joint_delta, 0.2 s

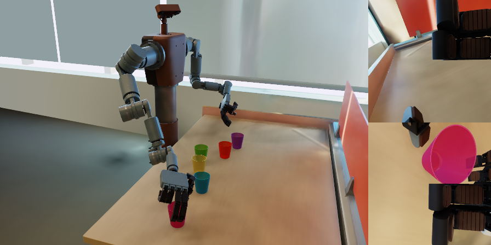R joints 137 -52 -43 25 8 -52 -35, 440 -798 67, -15 -2 -99, -10 99 -1, 89, tips -74 -59 117, -98 -159 118, -76 -176 113, -14 -82 62, 6 -92 53. L joints -81 -73 -124 77 -77 -107 -1, 362 368 87, 83 32 -46, 31 -95 -11, 146, tips -81 47 121, -118 210 87, -92 222 82, -12 83 61, 8 92 53. Torso joints 217. Base. Head -31 54. Camera 899 -1810 842, -37 86 -34, 92 39 0

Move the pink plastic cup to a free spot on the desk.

R500500501501499500500527t499506503i491484495m491484493r500500500l500500500 L500500500500500500500499t501500500i500500500m500500500 B500500500 E500499
